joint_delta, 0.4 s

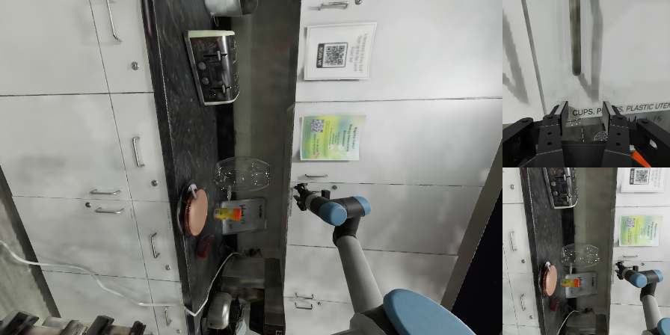R joints -205 -74 63 27 -255 184, 671 -234 490, 74 -62 -26, -64 -76 0, 40. Camera 184 462 326, 69 -72 -9, 7 -5 100

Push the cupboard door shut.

R514386644471514504545
